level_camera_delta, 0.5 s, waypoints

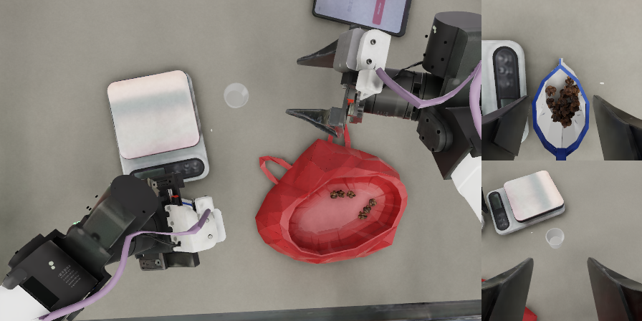R 130 565 114, -92 35 20, 21 0 98, 68. L -47 671 -70, 62 77 13, 21 0 -98, 77. Camera 706, 9 100 2, 100 -9 0

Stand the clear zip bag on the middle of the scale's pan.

R500500500500500500501 L501494500501501498501
